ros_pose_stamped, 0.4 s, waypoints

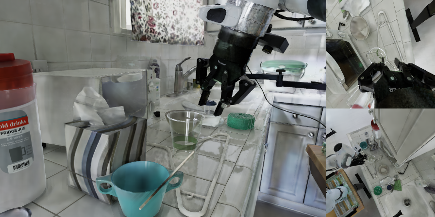R 447 119 147, 28 -18 -94, -81 48 -34, 39. Camera 405 610 257, 29 -93 -24, -95 -31 2
pose: {position: {x: 0.4470, y: 0.1189, z: 0.1465}, orientation: {x: -0.489, y: 0.856, z: -0.151, w: 0.080}}
gripper: {position: 0.0394}

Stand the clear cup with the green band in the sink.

pose: {position: {x: 0.4747, y: 0.1118, z: 0.0758}, orientation: {x: -0.489, y: 0.855, z: -0.154, w: 0.086}}
gripper: {position: 0.0404}
